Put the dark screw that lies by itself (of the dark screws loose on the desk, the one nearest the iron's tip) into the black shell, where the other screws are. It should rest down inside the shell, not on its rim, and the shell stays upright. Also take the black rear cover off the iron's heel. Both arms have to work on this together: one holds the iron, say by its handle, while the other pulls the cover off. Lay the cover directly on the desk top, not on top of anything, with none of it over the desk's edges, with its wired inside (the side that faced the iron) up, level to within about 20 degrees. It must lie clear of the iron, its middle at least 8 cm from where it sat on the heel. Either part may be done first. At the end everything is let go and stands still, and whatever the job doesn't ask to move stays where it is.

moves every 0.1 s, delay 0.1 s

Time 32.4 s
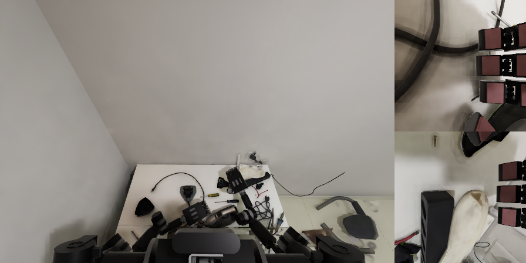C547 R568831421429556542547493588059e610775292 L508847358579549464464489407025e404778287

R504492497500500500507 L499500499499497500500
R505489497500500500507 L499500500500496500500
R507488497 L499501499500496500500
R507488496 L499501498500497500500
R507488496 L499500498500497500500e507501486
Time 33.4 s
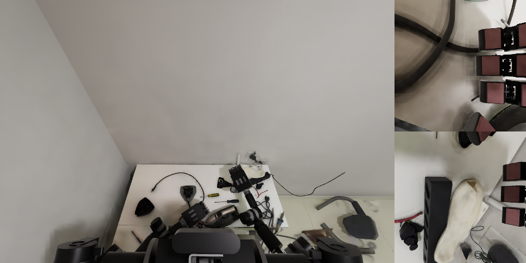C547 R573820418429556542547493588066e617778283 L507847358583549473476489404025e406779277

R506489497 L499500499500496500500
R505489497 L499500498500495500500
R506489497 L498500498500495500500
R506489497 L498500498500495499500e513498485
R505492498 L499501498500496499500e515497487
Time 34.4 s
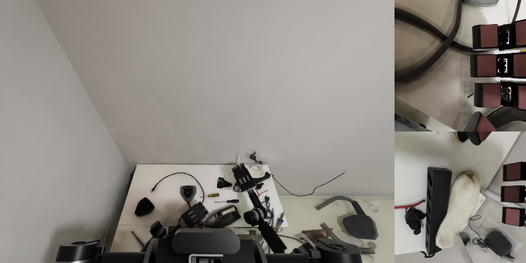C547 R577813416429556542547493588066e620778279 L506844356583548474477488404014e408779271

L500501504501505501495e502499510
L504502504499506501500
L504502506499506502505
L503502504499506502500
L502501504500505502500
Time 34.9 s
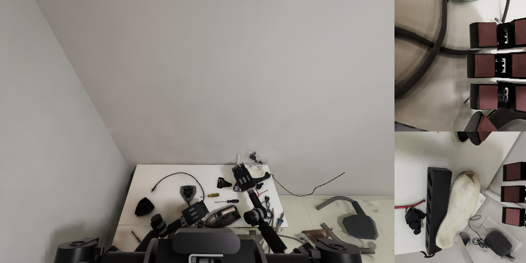C547 R577813416429556542547493588066e620778279 L507844358579550464467486407006e406778279

L502502504500504502496
L503502503500503501500
L503501502500503501500
L502502502
L502502503500502501500
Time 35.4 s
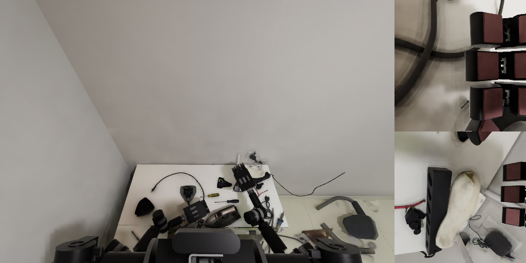C547 R577813416429556542547493588066e620778279 L508845359575552460462485409000e406777285

L502501502499502501500
L501501502499502501500
L501501501500502500500
L502501501500502500500
L502501502500502501500
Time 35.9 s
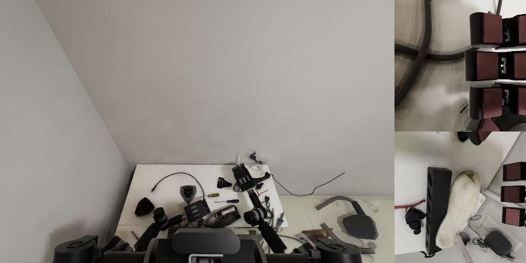C547 R577813416429556542547493588066e620778279 L509846360573553457458484411000e407776289

L502501502
L502501501499502501500
L502501501
L501501502500502500500
hold
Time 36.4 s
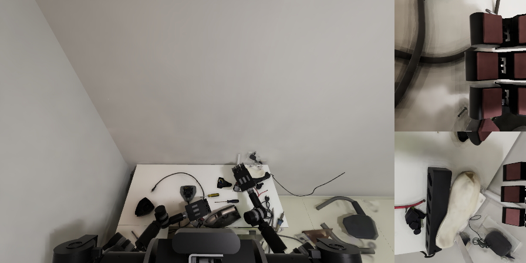C547 R577813416429556542547493588066e620778279 L510847361571553454456483412000e408776291

L500501501
L500501500500500500514
L500501500500500500508
hold
hold
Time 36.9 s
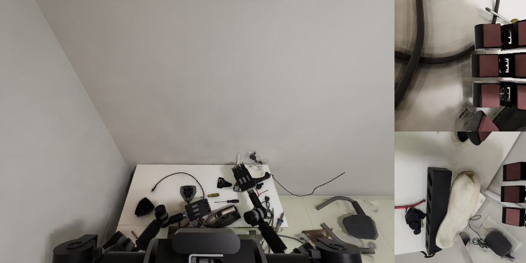C547 R577813416429556542547493588066e620778279 L510847361571553454455483412008e408775292

hold
hold
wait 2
L501501500
L502502500500502500500
L502502500
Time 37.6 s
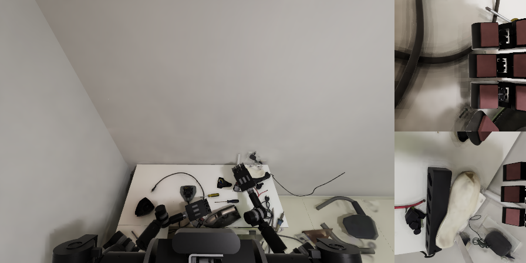C547 R577813416429556542547493588066e620778279 L510847361571553453454483413007e409775293

L502502500500502500500
L502502499
L502501501500502501500
L501502500
hold
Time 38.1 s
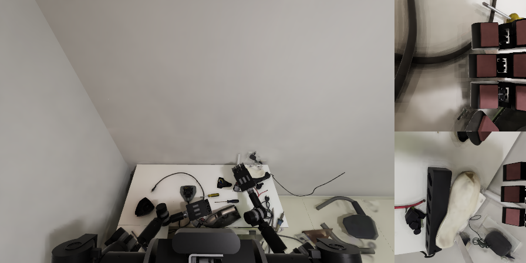C547 R577813416429556542547493588066e620778279 L511848361569553451452482414007e411773296

L501502500
L501502500
L500502500
hold
L500501500
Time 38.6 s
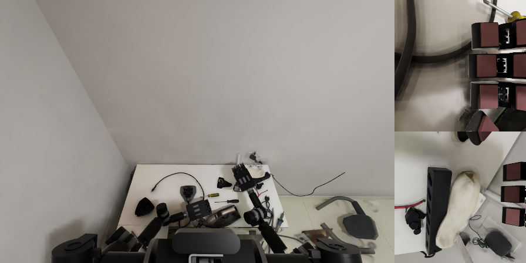C547 R577813416429556542547493588066e620778279 L511849361568553450452482414007e412773297

L500502500
hold
hold
hold
hold
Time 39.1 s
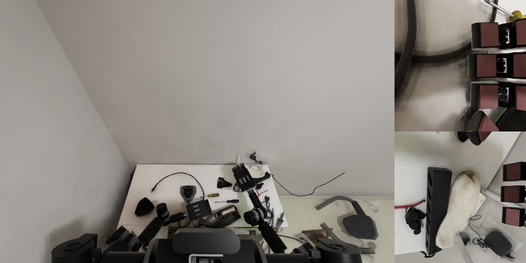C547 R577813416429556542547493588066e620778279 L511850361568553450452482414007e412772298

L501501500
hold
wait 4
L501501500
L501502500
hold
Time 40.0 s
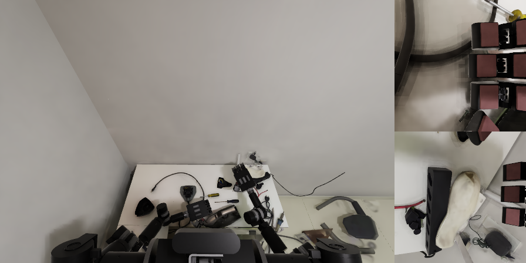C547 R577813416429556542547493588066e620778279 L511850361569553450452482414006e413772298

hold
hold
hold
L498500499
L497499499
L497500499
